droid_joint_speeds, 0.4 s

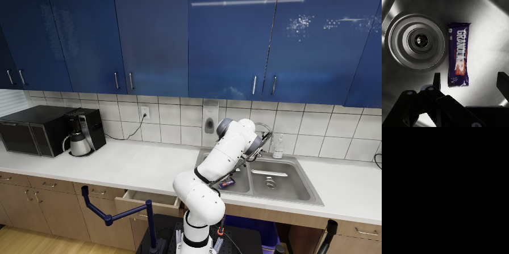R joints -41 48 32 -100 -34 137 -120, 642 -136 180, 0 1 -100, -81 -58 0, 75. Camera -556 -90 1069, 90 18 -40, 20 -98 0

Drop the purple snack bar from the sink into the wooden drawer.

[0.14, 0.25, -0.15, 0.14, -0.07, 0.12, 0.02, 0.15]
